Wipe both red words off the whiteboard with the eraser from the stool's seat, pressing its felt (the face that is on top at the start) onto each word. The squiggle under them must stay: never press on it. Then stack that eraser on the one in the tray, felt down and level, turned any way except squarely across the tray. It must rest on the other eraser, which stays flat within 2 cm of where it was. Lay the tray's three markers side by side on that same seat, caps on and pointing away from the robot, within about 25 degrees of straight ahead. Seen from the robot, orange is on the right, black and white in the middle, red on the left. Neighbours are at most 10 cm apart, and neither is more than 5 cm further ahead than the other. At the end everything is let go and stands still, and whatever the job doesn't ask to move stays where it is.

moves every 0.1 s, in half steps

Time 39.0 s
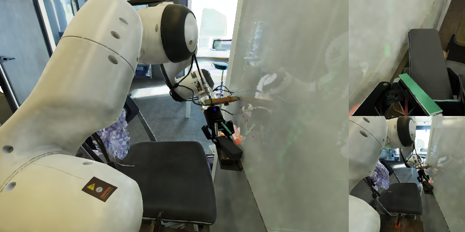C527 R554608393525561425405501469051e485506354

R486504523504502504490
R488502516
R490502507
R493500502
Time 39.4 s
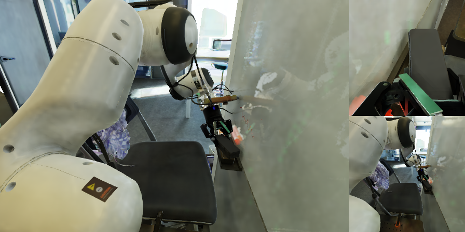C527 R553608396524563426405501470051e485507355

R494500497
R494500497
R494500497
R494500497499500501517
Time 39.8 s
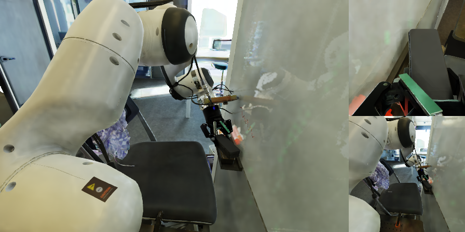C527 R553608396524563426405500470051e485508355

R496500496500500500517
R497500497500500500517
R500498497499500499511
R504494496
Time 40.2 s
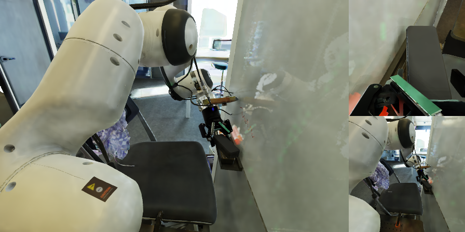C527 R551610396523563426405499470068e485508355

R506490497
R506490497
R506490497
R506490497
R506490497
R504492498
R503494500
